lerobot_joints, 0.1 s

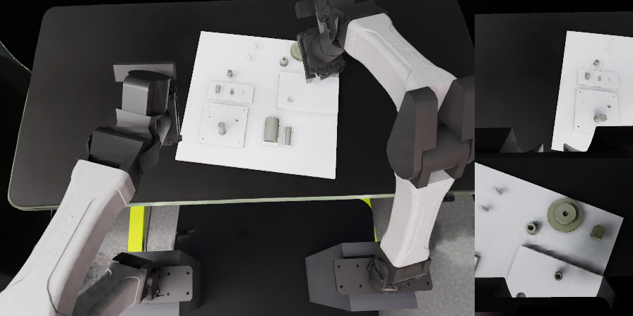R joints 13 122 102 -48 0 1, 449 -149 76, 37 8 -93, 20 -98 0, 33. L joints -17 66 53 -34 -12 -11, 295 188 160, 70 1 -71, -1 -100 -2, 25. Camera -8 54 786, 35 -1 -94, -4 -100 0
{"right_j1.pos": 12.7, "right_j2.pos": 122.0, "right_j3.pos": 101.7, "right_j4.pos": -47.8, "right_j5.pos": 0.1, "right_j6.pos": 1.0, "right_grip.pos": 45, "left_j1.pos": -17.3, "left_j2.pos": 66.1, "left_j3.pos": 53.1, "left_j4.pos": -33.6, "left_j5.pos": -12.3, "left_j6.pos": -11.4, "left_grip.pos": 34}

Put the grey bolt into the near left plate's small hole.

{"right_j1.pos": 12.1, "right_j2.pos": 121.6, "right_j3.pos": 102.2, "right_j4.pos": -47.5, "right_j5.pos": -0.3, "right_j6.pos": -0.1, "right_grip.pos": 44, "left_j1.pos": -17.3, "left_j2.pos": 66.1, "left_j3.pos": 53.1, "left_j4.pos": -33.6, "left_j5.pos": -12.3, "left_j6.pos": -11.4, "left_grip.pos": 34}
